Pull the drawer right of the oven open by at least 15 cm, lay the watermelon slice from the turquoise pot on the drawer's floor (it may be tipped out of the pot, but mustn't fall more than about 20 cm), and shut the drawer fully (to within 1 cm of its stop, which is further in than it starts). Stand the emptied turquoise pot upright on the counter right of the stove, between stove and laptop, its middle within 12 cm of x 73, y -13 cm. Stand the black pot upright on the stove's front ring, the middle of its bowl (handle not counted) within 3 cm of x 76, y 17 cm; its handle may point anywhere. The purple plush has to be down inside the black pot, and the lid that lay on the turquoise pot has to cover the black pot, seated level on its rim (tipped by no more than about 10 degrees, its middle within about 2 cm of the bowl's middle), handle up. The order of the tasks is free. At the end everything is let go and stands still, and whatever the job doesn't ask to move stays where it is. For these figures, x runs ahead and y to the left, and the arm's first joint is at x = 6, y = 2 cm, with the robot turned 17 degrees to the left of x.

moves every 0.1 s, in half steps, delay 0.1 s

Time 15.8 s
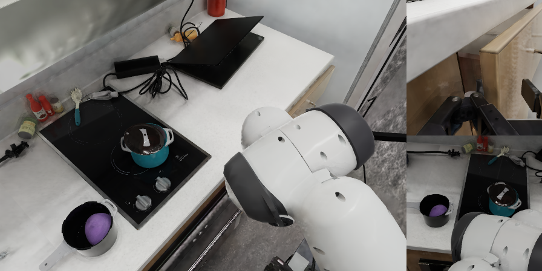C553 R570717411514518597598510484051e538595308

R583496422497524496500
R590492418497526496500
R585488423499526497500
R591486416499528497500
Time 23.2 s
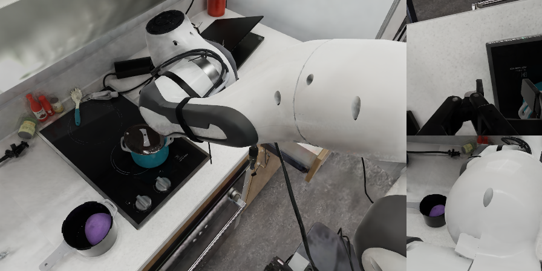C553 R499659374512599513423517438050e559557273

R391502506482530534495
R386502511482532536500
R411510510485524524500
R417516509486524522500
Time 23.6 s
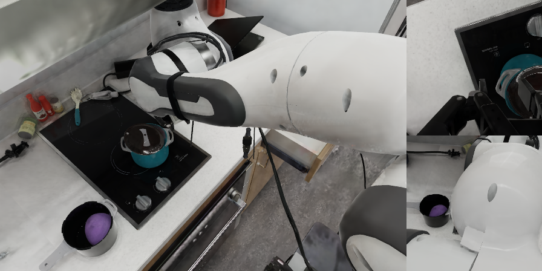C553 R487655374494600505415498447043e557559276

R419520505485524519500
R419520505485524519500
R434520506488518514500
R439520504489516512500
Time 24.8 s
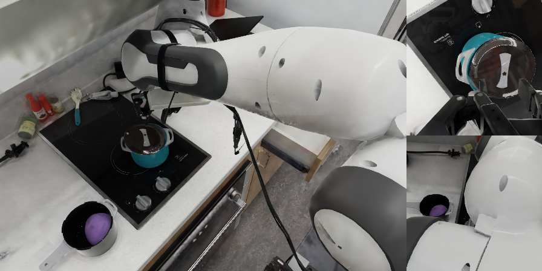C553 R471655376472596494411472465043e554562282

R465524502496508503500
R468522501497508501500
R470522502498508499500
R470522500498506499500
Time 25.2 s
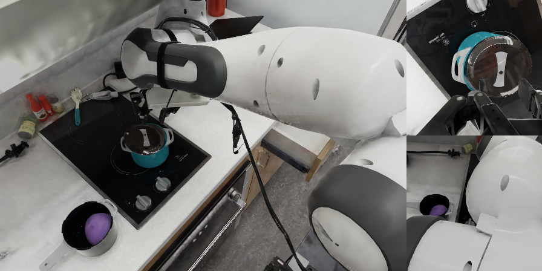C553 R470655376471595494411470466043e553563283

R472524501498506499500
R474522502
R481516502
R488508501
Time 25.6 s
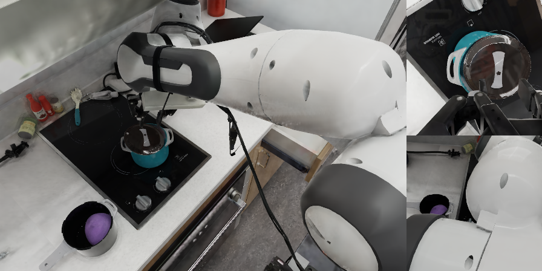C553 R467657376471595494410470468043e552564284

R496500500
R502494501
R504494500
R507496499
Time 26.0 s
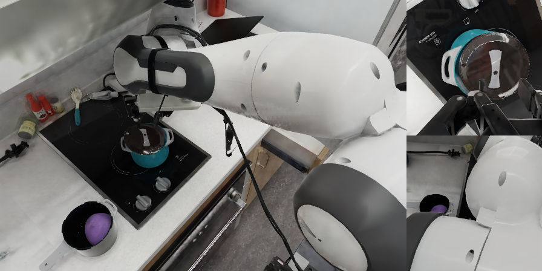C553 R466658376471595494410470469043e551565285

R508498497
R506498497
R505498494
R504498493
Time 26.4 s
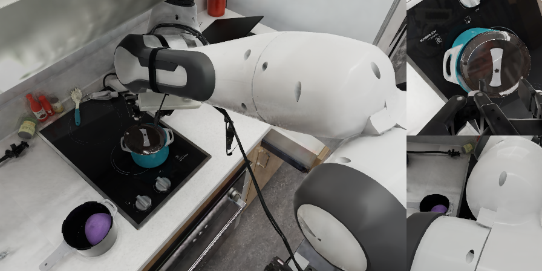C553 R466658377471595494410470469043e551565284

R504498493
R504498493
R504498493
R505498494
R505500494
R505500496
R502500496
hold
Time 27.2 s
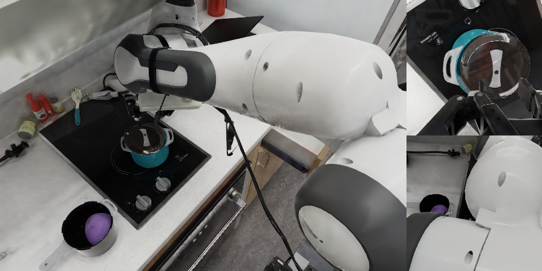C553 R466658376471595494410470469043e551565284

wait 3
R494518499
R490536497
R484552496499500502500
R479562501
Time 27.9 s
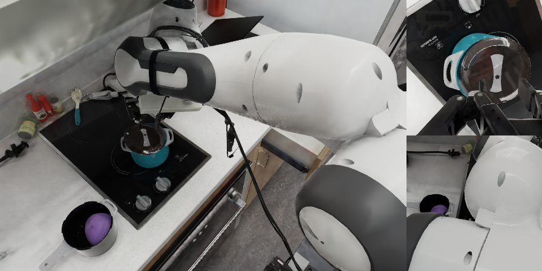C553 R467659374471596493409470470043e551565284

R476558508
R477550510
R479534514
R484520514504498505500
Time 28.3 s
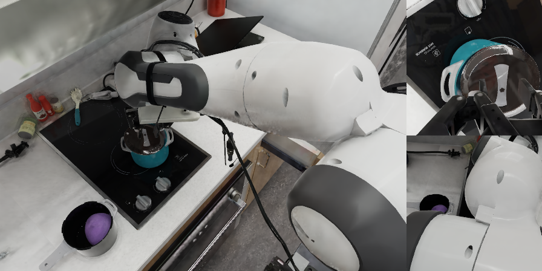C553 R465666373471595492409470470043e550566285

R485512515504498505500
R487510516
R488510514505498503460
R488510514504498502460
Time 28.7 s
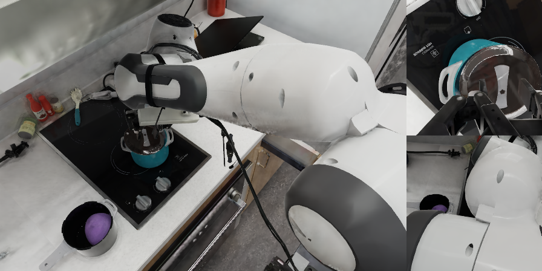C553 R465667373471595492410470470042e549566285

R489510512504500502461
R493508510502500501470
R495504509502500501479
R499500506500500500488
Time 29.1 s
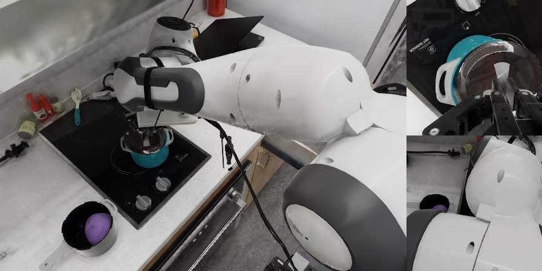C553 R464668374470595493410469469012e549567286

R499500506500500500488
R498500504500500500488
hold
hold
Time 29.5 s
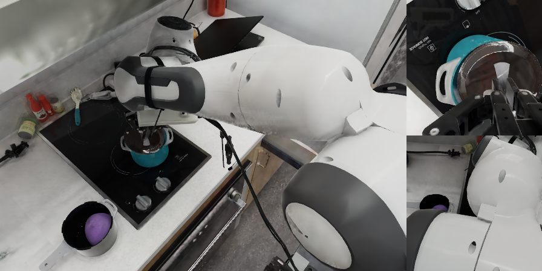C553 R463668375470595493410469469012e549567286

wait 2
R504492497
R508482497
R511466497
R513450496
R499446468502500488490
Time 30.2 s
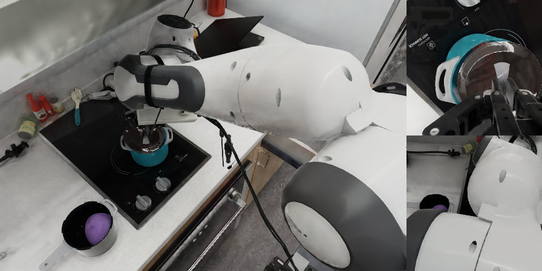C553 R463667376469595494410469469012e549567286

R487446439503500477490
R479454424504502471490
R470466410503502472490
R474476407504504475490
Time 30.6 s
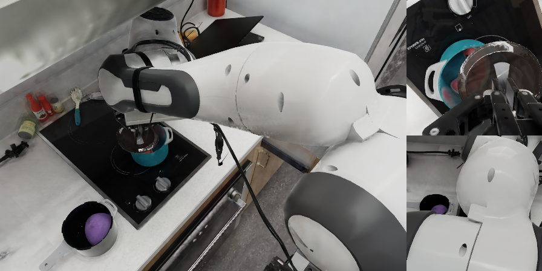C553 R459662370477597495409476467012e548566283

R481484407505506478490
R484490406503506481490
R488492401502506483490
R492496399503506486490
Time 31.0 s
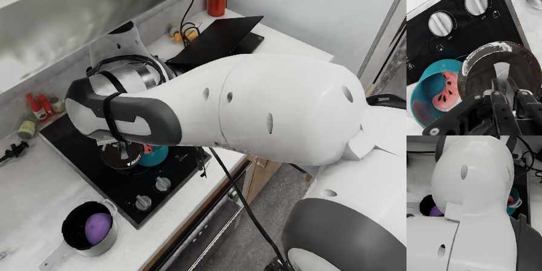C553 R451661357485599496407484466012e545565279

R504494423502506488490
R505492421504506488490
R501492420504506488490
R496494408505506487490
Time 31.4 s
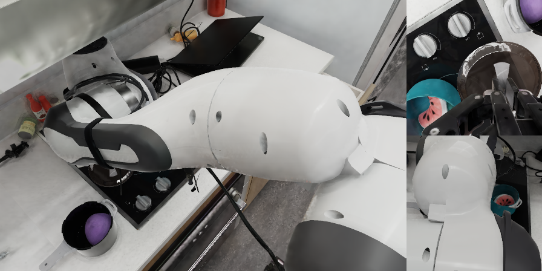C553 R446662346489599497407488465012e544564276

R502494422504506488490
R501494420504506488490
R501494420504508488490
R499494416505508487490
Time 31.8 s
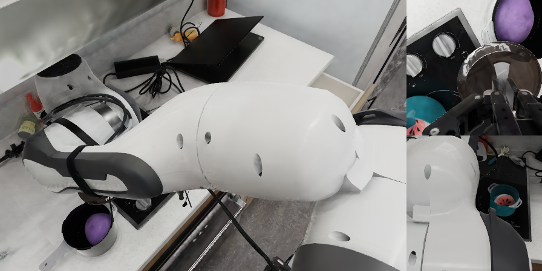C553 R441663334492600497407491465012e543563273

R504492428506506489490
R506492436506506489490
R511492445506506489490
R514490451505506491490
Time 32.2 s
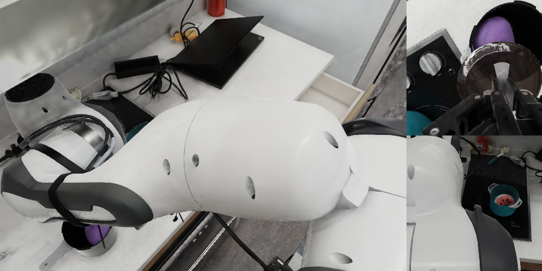C553 R437664324494600498406494466012e541563270

R514490455505506491490
R517490464505506491490
R518490469505506491490
R519490472505506491490
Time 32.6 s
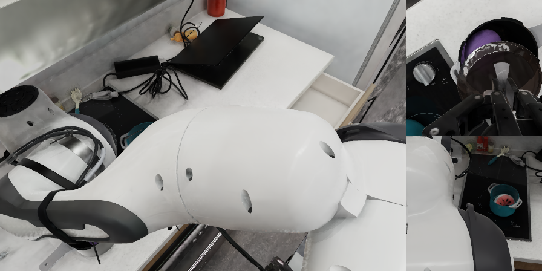C553 R435665319496600498406496466012e541563269

R517490475504506493490
R517490475504506493490
R516490477504506493490
R519490481505506491490
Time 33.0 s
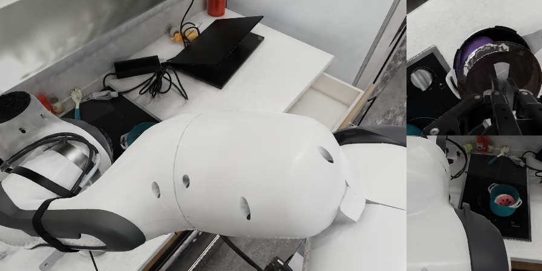C553 R434665315497600498406496466012e540563268

R521490486505506494490
R521490490505504494490
R522490493505504494490
R521490495505506494490
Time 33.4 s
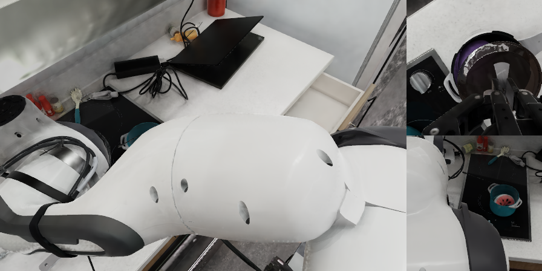C553 R434665314497600498406497466012e540563268

R521490495505506494490
R519490494503504495490
R516490495
R513492498
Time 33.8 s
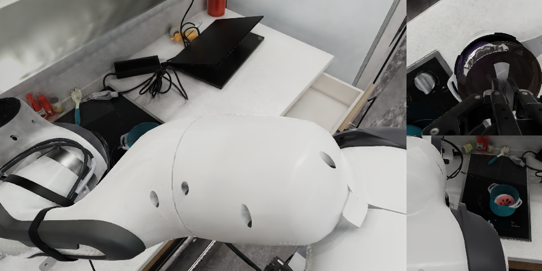C553 R435664314500600500405500467012e540563267

R509498500
R506500501
R502504501
hold
